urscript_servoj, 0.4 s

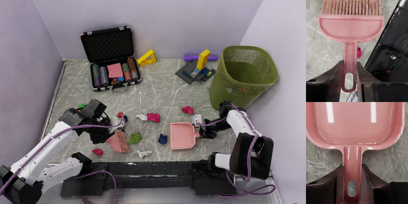R joints -11 72 37 -62 -37 -102, 167 -260 61, 3 62 -79, 100 -3 2, 26. L joints -31 54 48 -69 13 37, 121 208 138, 11 -34 -93, -94 -34 1, 21. Camera -180 9 947, 52 -3 -85, -2 -100 3
servoj([-0.2005, 1.2623, 0.6452, -1.0756, -0.6536, -1.7879]) # right
rq_move(179) # right
servoj([-0.5441, 0.9358, 0.8450, -1.2007, 0.2307, 0.6393]) # left
rq_move(194) # left

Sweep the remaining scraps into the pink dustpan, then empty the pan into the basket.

servoj([-0.1871, 1.2888, 0.6311, -1.0191, -0.6011, -1.7605]) # right
rq_move(255) # right
servoj([-0.6699, 1.1505, 0.9072, -1.0782, 0.1934, 0.6289]) # left
rq_move(255) # left
